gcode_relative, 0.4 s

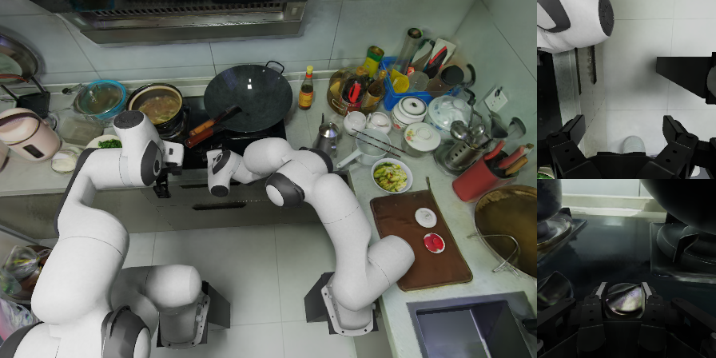R 660 190 29, 90 11 -41, 13 -99 1, 36. L 330 297 311, 1 1 -100, -100 1 -1, 85. Camera -145 -7 1173, 48 -3 -88, -7 -100 -1

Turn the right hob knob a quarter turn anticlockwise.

T1 G91 G1 X0.4 Y-0.5 Z-0.1 A-0.1 B0.2 C12.4 S0.0
